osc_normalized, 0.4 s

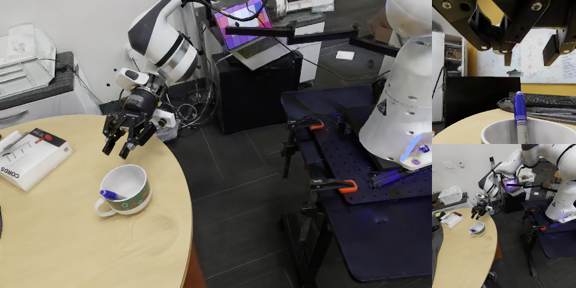R 664 -32 183, 42 87 -26, 90 -44 -1, 44. Camera 421 456 645, 0 -71 -70, -99 9 -10

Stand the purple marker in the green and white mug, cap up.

done
